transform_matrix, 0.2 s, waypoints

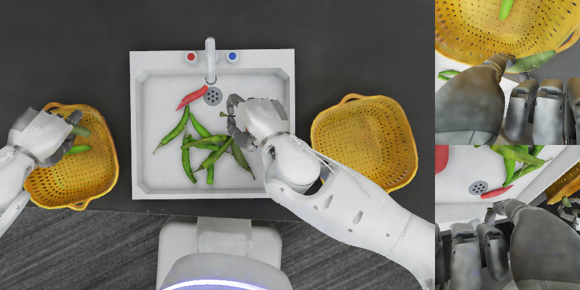R 488 -20 105, 8 46 -89, -99 16 -1, 2, tips -41 -89 189, -40 -96 188, -24 -75 101, -4 -76 95, 16 -83 86. L 451 323 119, 12 6 -99, 97 -21 11, 17, tips -42 80 196, -42 105 195, -21 73 101, -1 75 98, 17 80 87. Camera 435 -1 856, -2 1 -100, 1 -100 -1
right matrix: -0.139 -0.987 0.080 0.488 -0.874 0.160 0.458 -0.020 -0.465 -0.007 -0.885 0.105; gripper: 0.002; thumb: -0.041 -0.089 0.189; index: -0.040 -0.096 0.188; middle: -0.024 -0.075 0.101; ring: -0.004 -0.076 0.095; little: 0.016 -0.083 0.086
left matrix: 0.204 0.971 0.122 0.451 0.976 -0.212 0.058 0.323 0.082 0.108 -0.991 0.119; gripper: 0.017; thumb: -0.042 0.080 0.196; index: -0.042 0.105 0.195; middle: -0.021 0.073 0.101; ring: -0.001 0.075 0.098; little: 0.017 0.080 0.087

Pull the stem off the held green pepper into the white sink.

right matrix: -0.141 -0.987 0.079 0.488 -0.875 0.161 0.457 -0.020 -0.464 -0.005 -0.886 0.105
left matrix: 0.222 0.969 0.106 0.422 0.974 -0.226 0.021 0.342 0.045 0.098 -0.994 0.113; gripper: 0.018
